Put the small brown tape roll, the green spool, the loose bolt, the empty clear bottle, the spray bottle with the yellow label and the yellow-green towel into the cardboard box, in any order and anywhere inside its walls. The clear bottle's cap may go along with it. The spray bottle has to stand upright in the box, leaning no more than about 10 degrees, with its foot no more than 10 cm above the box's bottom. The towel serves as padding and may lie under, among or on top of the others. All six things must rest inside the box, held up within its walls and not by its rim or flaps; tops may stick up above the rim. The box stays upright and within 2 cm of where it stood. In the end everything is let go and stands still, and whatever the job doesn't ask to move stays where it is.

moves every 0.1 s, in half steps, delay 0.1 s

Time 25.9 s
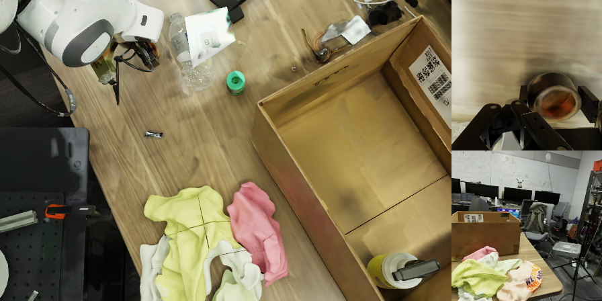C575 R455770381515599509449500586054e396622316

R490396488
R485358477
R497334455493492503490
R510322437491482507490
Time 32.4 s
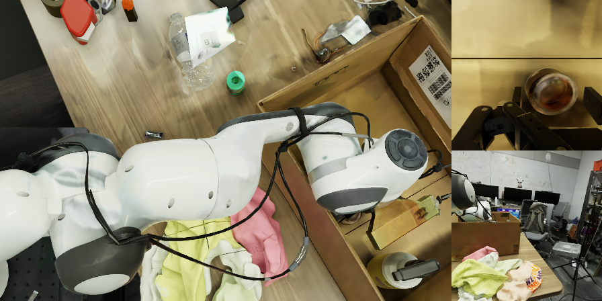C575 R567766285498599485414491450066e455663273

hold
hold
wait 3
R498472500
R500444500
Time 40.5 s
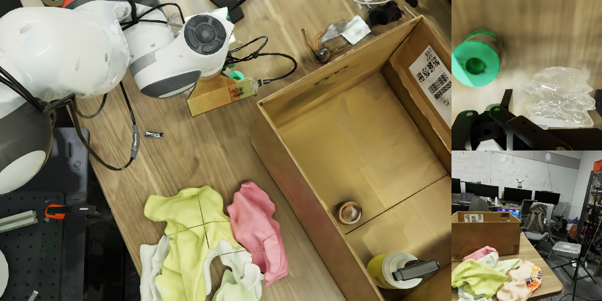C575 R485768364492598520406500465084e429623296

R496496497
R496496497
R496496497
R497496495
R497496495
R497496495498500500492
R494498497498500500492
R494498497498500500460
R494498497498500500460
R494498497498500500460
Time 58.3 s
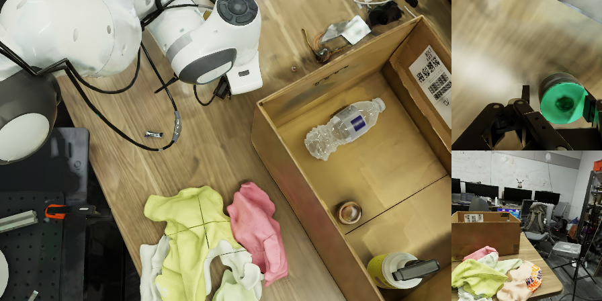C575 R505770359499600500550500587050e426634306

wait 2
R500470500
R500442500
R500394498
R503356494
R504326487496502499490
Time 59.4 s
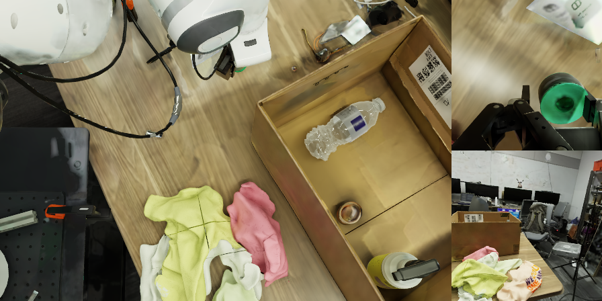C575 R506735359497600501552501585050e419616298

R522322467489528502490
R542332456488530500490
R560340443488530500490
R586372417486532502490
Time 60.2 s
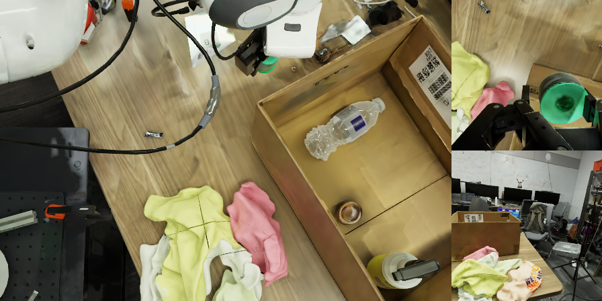C575 R515691339489599497572510569050e417605286

R644516375488526502490
R642540387488526502490
R641560395489526504490
R622606423492518501490
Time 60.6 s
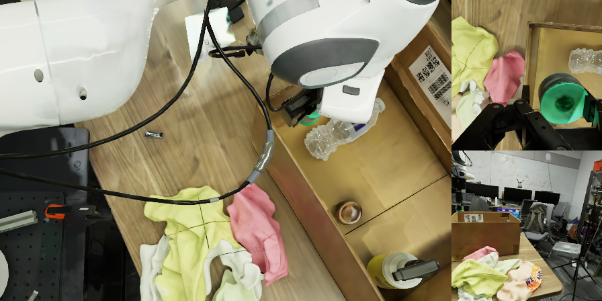C575 R534691313485599494582516555050e430613282

R603646450492510499490
R576678484494502497490
R561692510495498495490
R551694522497496493490
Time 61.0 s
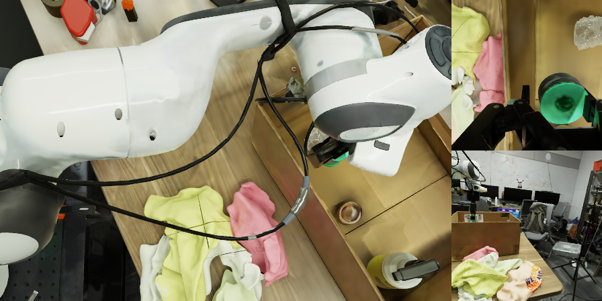C575 R545710302482598492585520548050e441627281

R547692522499496494490
R548688518501498492490
R548684514501498492490
R547662512501500492490
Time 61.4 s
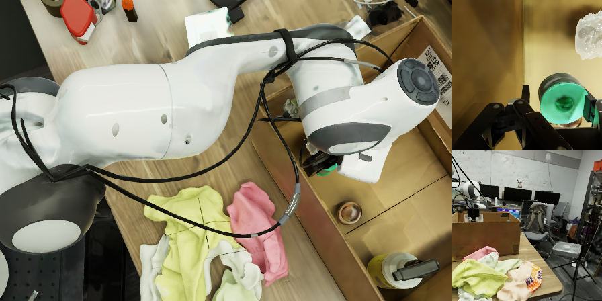C575 R547738304481598491585521549050e446640284

R544642513501500492490
R542608515501500492490
R540582517503500492490
R536564516503500492490
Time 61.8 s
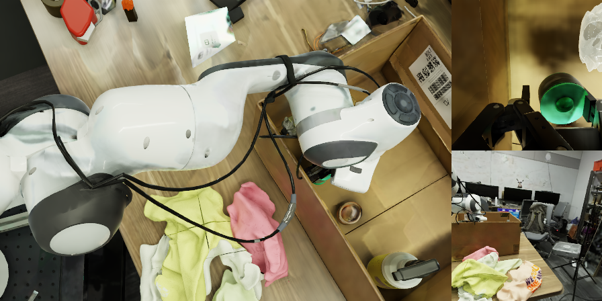C575 R548757303481598490584522549050e450653284

R534554516503502492490
R530542515503502492490
R526532514503502492490
R524526514501502492490
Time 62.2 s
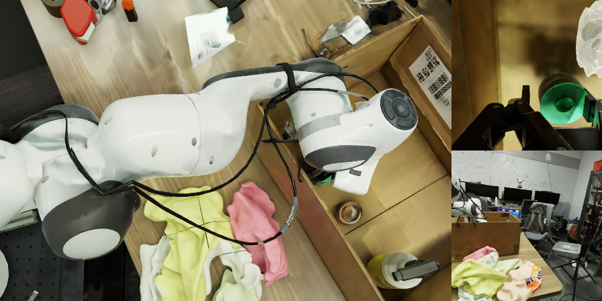C575 R550762304481598490584521550050e451658283

R524520514501502492490
R522520514501502492490
R522520512501504492490
R520518511501502494490
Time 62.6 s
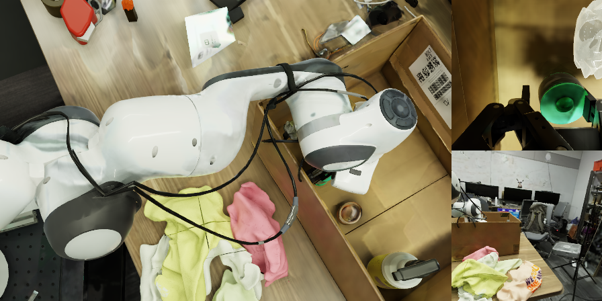C575 R550763304482598490584520550050e451660283

R517512509
R513502508
R509496506
R504492503
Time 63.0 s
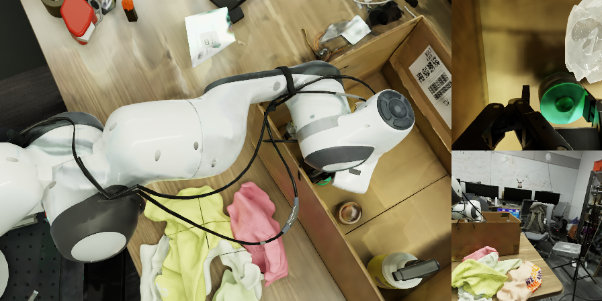C575 R552766305484598491585518549050e452664282

R500494500
R496496499
R494498499
R492498499
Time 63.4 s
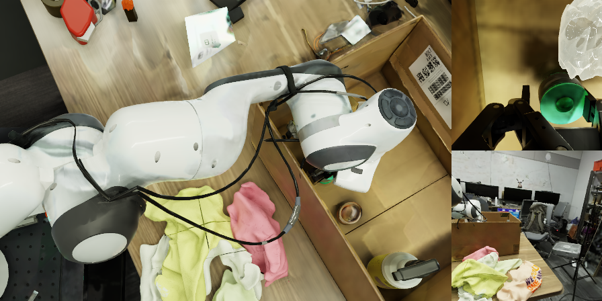C575 R553765306485599491585517550050e452664282

R492498499
R492498497
R492498497
R492498497
R492498497
R494498497
R494498497
R496498499
R498498500
R498496500
R498496500e501488496
R498496500
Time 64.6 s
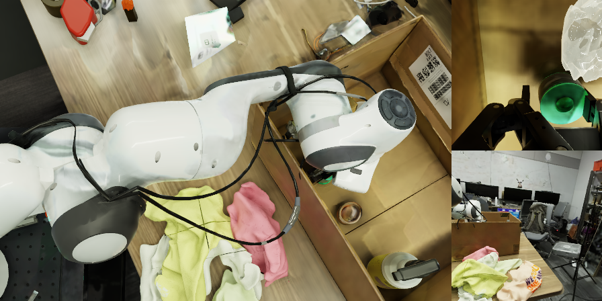C575 R553765305484598491585518549050e452664282

R500496498
R503496494
R503498494
R503502496
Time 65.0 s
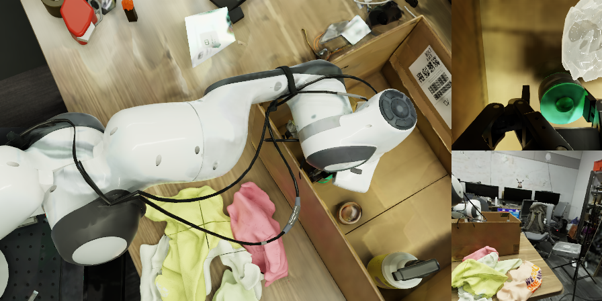C575 R552765306484598492585518550050e452663281

R502502498
R504502499
R504502499
R504502499
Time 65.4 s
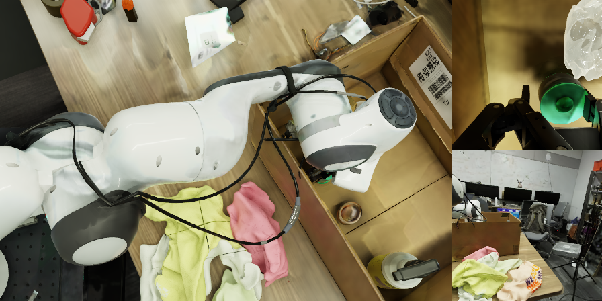C575 R552765305484598491585519550050e452663281

R504502501
R504502501
hold
hold
hold
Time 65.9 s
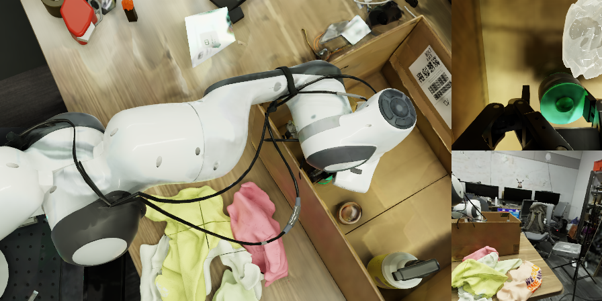C575 R553765305484598491585518549050e452663281

hold
R500500500500500500514
R500500500500500500512
R500500500500500500512
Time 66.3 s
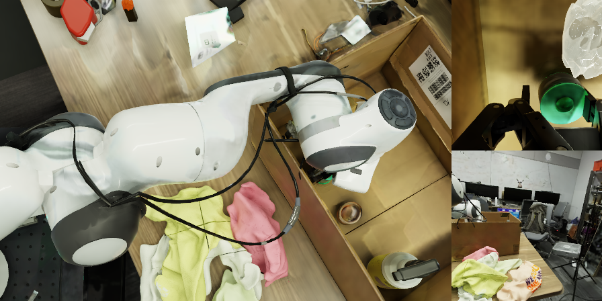C575 R553765305484598491585518549052e452663281

R500500500500500500507
hold
hold
hold
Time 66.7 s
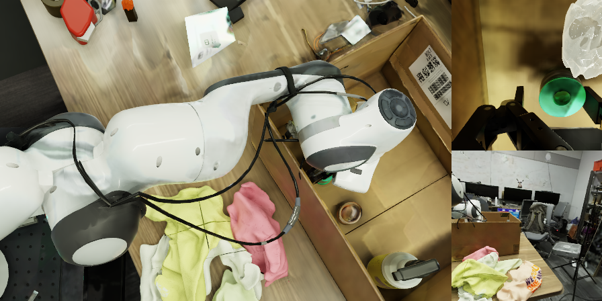C575 R553765305485598491585518549062e452662281

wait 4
R500472500
R500444500
R496396499
R490358498
R479328494
R469312493497500506500
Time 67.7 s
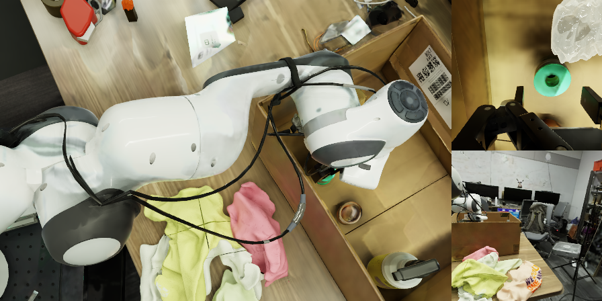C575 R555752306487599492586515549062e451655281

R463308490497498506500
R461312488497498506500
R453318488497498508500
R449324492497498508500
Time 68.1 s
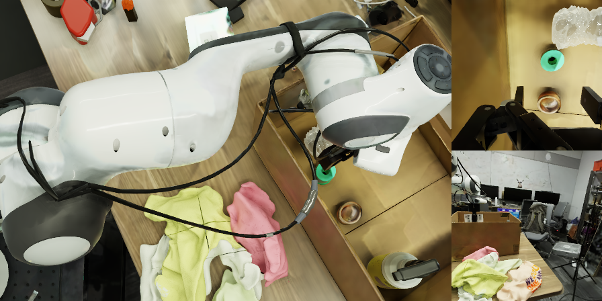C575 R554723306487599493586515549062e447638281

R418346503499488506495
R388368514500480502495
R346412526500468502489
R316448535502460500493
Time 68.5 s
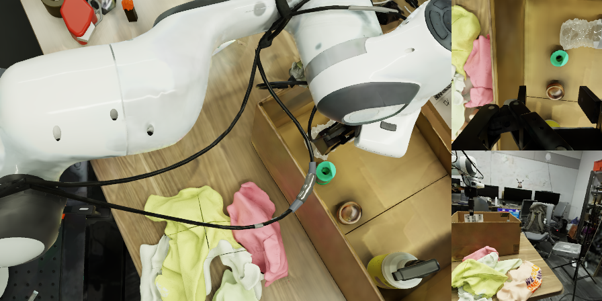C575 R546699308488599492584514553056e438623280

R294494533506456503487
R272544520505454507493
R261610498502454512492
R258658483499454516500
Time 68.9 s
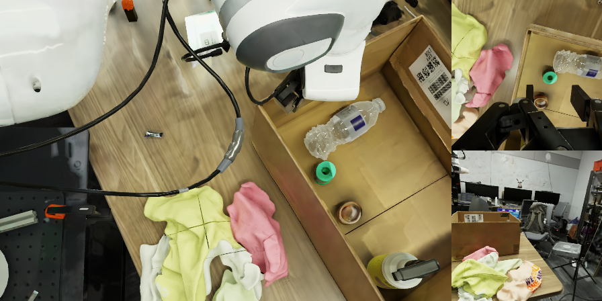C575 R528684321499600495571504570042e419602279

R267694476497454518500
R287702477498456514500
R324682486501456504500
R364650502507456497500
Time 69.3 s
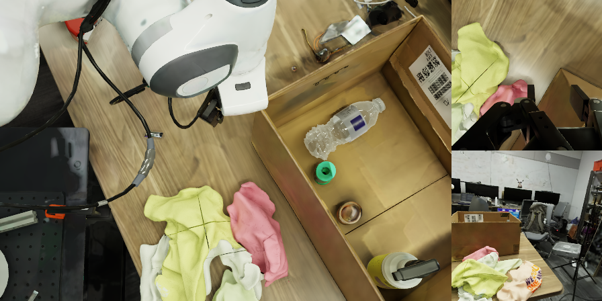C575 R496710323493600493553510584040e406594273

R389628512509458495500
R402620516511458494500
R408622519511458494500
R413628524509460493500
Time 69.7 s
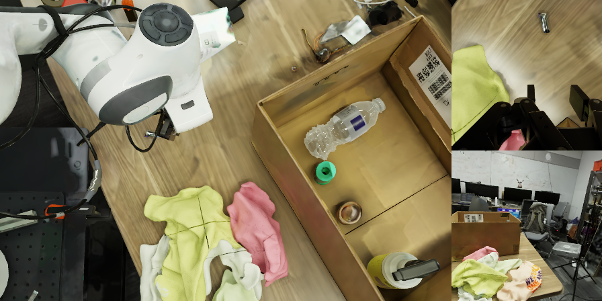C575 R477730325495600494535507593040e403593274

R421628526509464495500
R431626527509468497500
R453604525507474497500
R474584520505480497500
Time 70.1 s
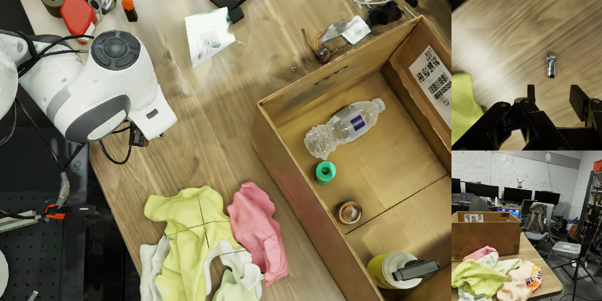C575 R459750328499600498513502599040e405596280

R500552514504490499500e531530531
R516528511e525520518
R527510508
R534504505
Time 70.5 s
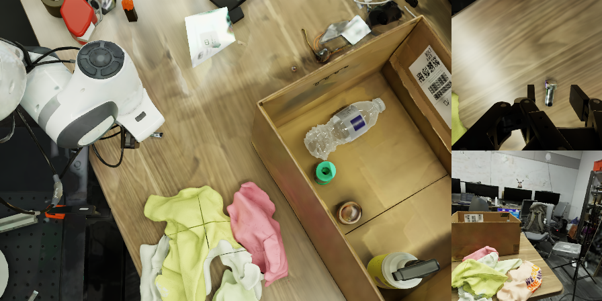C575 R453759329499600499506501600040e408599285

R534502505
R529504507
R521504509
R511508508
